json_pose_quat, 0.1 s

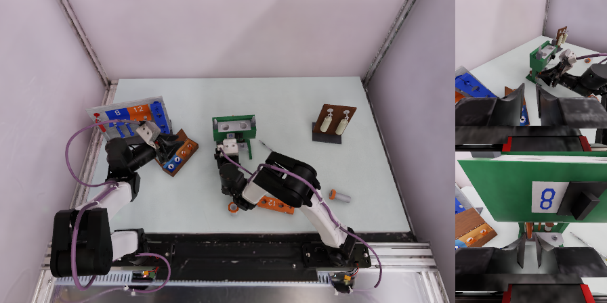R 372 36 63, 100 8 -2, 8 -100 3, 23. L 318 189 197, 66 -75 -3, -75 -66 1, 25. Camera -179 16 960, 51 2 -86, 1 -100 -1
{"right": {"position": [0.372, 0.036, 0.063], "rotation": [0.017, -0.714, -0.042, -0.698], "gripper": 0.023}, "left": {"position": [0.318, 0.189, 0.197], "rotation": [0.292, 0.653, -0.294, 0.634], "gripper": 0.025}}

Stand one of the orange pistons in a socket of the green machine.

{"right": {"position": [0.371, 0.037, 0.069], "rotation": [0.028, -0.709, -0.030, -0.704]}, "left": {"position": [0.319, 0.222, 0.167], "rotation": [0.256, 0.676, -0.264, 0.639], "gripper": 0.024}}
